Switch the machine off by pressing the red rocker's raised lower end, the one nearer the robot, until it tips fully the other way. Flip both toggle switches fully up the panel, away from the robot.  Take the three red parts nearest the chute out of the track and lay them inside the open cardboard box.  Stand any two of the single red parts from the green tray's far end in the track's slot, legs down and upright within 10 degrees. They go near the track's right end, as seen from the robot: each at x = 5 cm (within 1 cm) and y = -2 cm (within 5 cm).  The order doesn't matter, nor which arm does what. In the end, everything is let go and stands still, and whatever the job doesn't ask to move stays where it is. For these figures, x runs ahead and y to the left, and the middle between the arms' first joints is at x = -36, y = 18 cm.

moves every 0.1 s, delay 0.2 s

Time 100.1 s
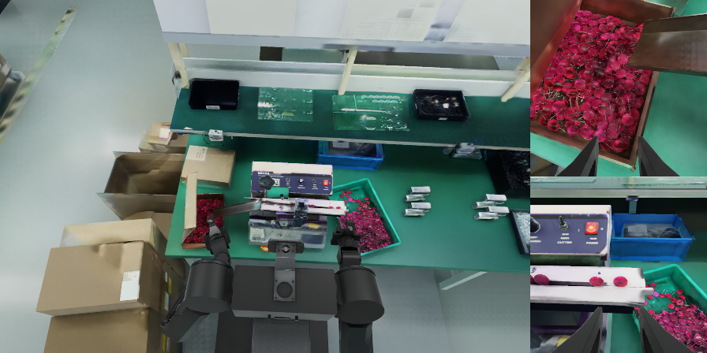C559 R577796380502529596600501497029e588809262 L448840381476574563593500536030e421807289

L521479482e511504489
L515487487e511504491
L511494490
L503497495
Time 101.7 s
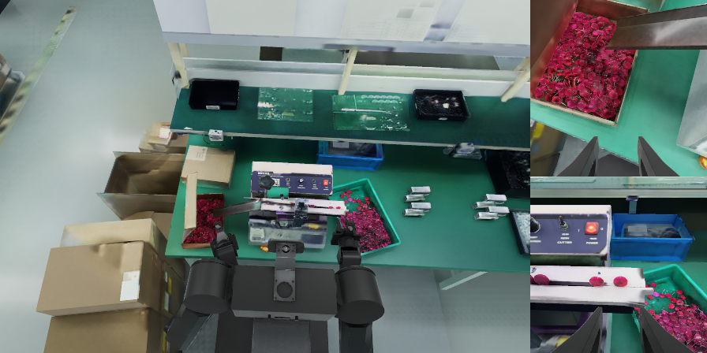C559 R577796380502529596600501497029e588809262 L457828371477574564594500534030e424808284

hold
hold
hold
hold
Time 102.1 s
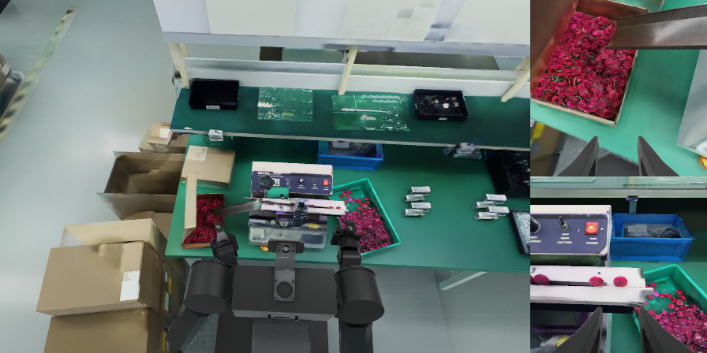C559 R577796380502529596600501497029e588809262 L457828371477574564594500534030e424808284

hold
hold
hold
hold
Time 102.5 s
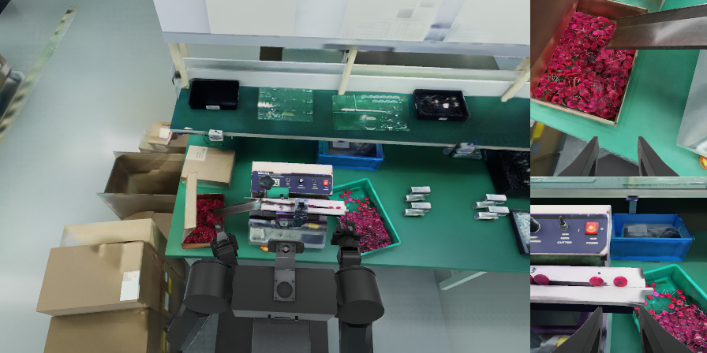C559 R577796380502529596600501497029e588809262 L457828371477574564594500534030e424808284

done
